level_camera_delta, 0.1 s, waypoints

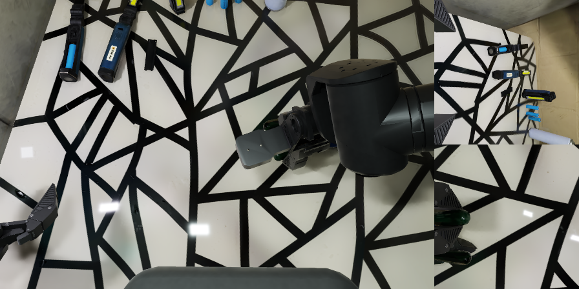R 132 767 183, -3 100 0, -34 -1 94, 23. L -336 674 124, 21 56 80, 96 1 -26, 108. Camera 846, -1 97 25, 100 1 0

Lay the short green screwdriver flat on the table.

R496501485500488500477
